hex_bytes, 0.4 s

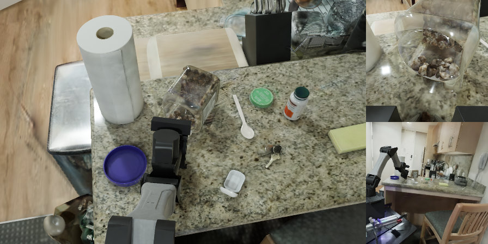R -19 804 446, 12 51 85, 99 0 -14, 22. Camera 817, 0 83 56, 100 -1 0

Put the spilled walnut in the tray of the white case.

8EF7FF5FE6A56F28FAC36
